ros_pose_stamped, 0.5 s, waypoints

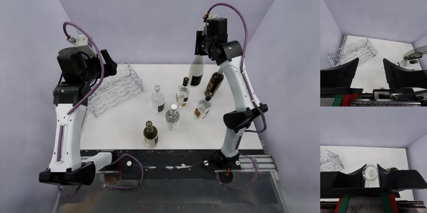R 497 -164 383, 90 3 -44, 5 -100 2, 34. L 354 280 405, 95 -10 -28, -4 -98 21, 84. Camera -112 44 853, 50 -1 -87, -1 -100 0
right_pose: {position: {x: 0.4967, y: -0.1644, z: 0.3829}, orientation: {x: -0.848, y: -0.028, z: -0.530, w: 0.003}}
right_gripper: {position: 0.0343}
left_pose: {position: {x: 0.3540, y: 0.2799, z: 0.4052}, orientation: {x: 0.799, y: 0.048, z: 0.591, w: 0.098}}
left_gripper: {position: 0.0840}

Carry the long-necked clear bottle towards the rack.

right_pose: {position: {x: 0.5270, y: -0.1146, z: 0.3929}, orientation: {x: -0.800, y: 0.028, z: -0.600, w: -0.014}}
right_gripper: {position: 0.0000}
left_pose: {position: {x: 0.3540, y: 0.2799, z: 0.4054}, orientation: {x: 0.799, y: 0.048, z: 0.592, w: 0.098}}
